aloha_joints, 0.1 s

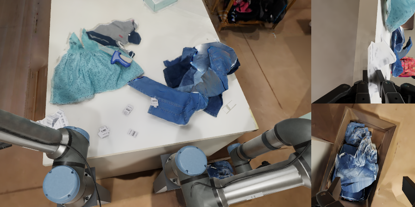R joints -176 -152 -127 18 93 -17, -89 -702 -265, 6 -17 -98, -94 -34 0, 87. L joints -12 -122 -120 -98 62 79, 296 404 5, 29 -91 -31, 10 -29 95, 15. Camera -116 3 977, 43 -17 -89, -19 -98 10
[-0.203, -2.127, -2.089, -1.709, 1.083, 1.379, 0.17, -3.069, -2.646, -2.209, 0.313, 1.625, -0.288, 0.99]

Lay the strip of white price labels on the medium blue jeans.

[-0.201, -2.099, -2.092, -1.728, 1.081, 1.378, 0.00, -3.069, -2.646, -2.209, 0.313, 1.625, -0.288, 1.00]
